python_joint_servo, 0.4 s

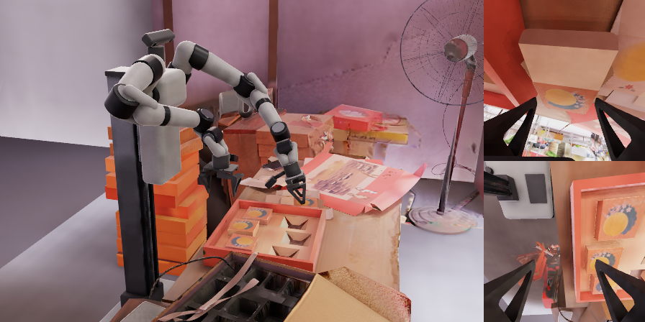R joints -53 73 -74 -141 -6 58 -57, 304 -183 135, 0 0 -100, 100 -1 0, 89. L joints -58 21 -75 -74 -54 -12 -48, 534 18 61, 38 -7 -92, -23 96 -17, 89. Camera 906 -1661 824, -32 88 -34, 94 34 0
right.servo_j([-0.925, 1.275, -1.290, -2.465, -0.111, 1.015, -0.988])
right.gripper.move(0.089)
left.servo_j([-1.013, 0.365, -1.312, -1.298, -0.946, -0.218, -0.843])
left.gripper.move(0.089)

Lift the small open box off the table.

right.servo_j([-0.927, 1.271, -1.285, -2.461, -0.110, 1.013, -0.994])
left.servo_j([-1.007, 0.338, -1.314, -1.280, -0.952, -0.207, -0.851])
